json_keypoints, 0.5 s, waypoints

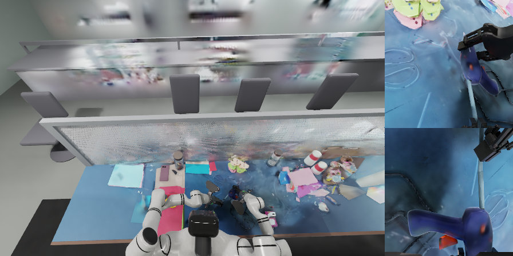R 397 -257 93, 53 13 -84, 66 56 50, 41. L 306 -142 95, 19 -55 -82, -71 -65 27, 5. Camera -64 28 1316, 66 4 -75, 5 -100 -2
{"right": {"points": [333.4, -271.8, 193.4, 377.4, -273.8, 77.7, 417.3, -239.5, 108.3]}, "left": {"points": [283.2, -76.5, 192.8, 297.0, -150.5, 98.4, 314.9, -134.0, 91.5]}}

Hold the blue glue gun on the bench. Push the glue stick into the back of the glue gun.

{"right": {"points": [332.3, -270.1, 192.7, 389.2, -260.0, 87.1, 402.3, -248.8, 97.1]}, "left": {"points": [285.6, -76.3, 194.4, 302.1, -149.4, 100.2, 316.3, -136.4, 94.7]}}
